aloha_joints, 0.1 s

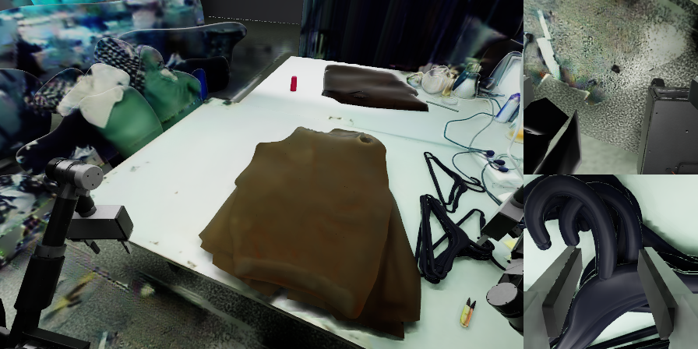R joints 141 -73 -48 -62 -23 110 94, 596 -687 78, 0 0 -100, -61 79 -1, 30. L joints -111 -87 103 -111 -9 132 -18, 530 426 117, -1 3 -100, 3 -100 -3, 82. Torso joints 530. Base. Camera 140 1 742, 75 0 -66, 0 -100 0
[-1.944, -1.510, 1.798, -1.940, -0.154, 2.302, -0.319, 1.00, 2.453, -1.274, -0.844, -1.091, -0.409, 1.912, 1.645, 0.36, 0.530, 0.000, 0.000, 0.000]

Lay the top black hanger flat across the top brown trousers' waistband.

[-1.944, -1.510, 1.798, -1.940, -0.154, 2.302, -0.319, 1.00, 2.451, -1.274, -0.843, -1.091, -0.407, 1.909, 1.645, 0.34, 0.530, 0.000, 0.000, 0.000]
